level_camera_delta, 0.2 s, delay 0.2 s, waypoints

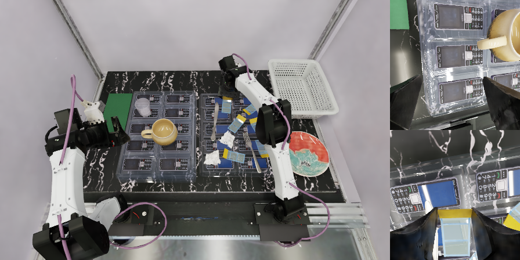R 148 784 655, 7 86 51, 99 2 -17, 44. L -305 675 366, 27 71 65, 95 -32 -5, 84. Camera 856, -1 86 51, 100 2 0

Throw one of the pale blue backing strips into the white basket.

R504446494503501500495
